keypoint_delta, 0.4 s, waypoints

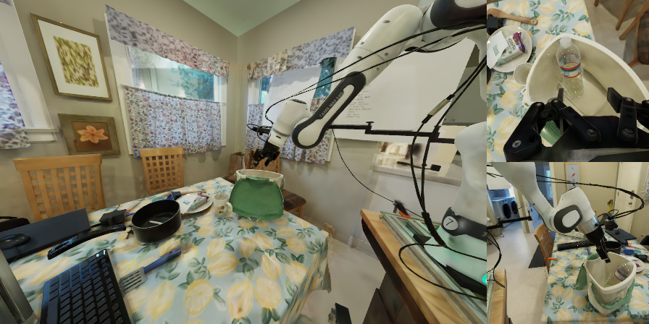R 101 201 700, -32 88 36, 84 9 53, 72. Camera 477, 1 26 97, 100 -4 0

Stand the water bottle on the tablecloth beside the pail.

R448609553498501476471491510
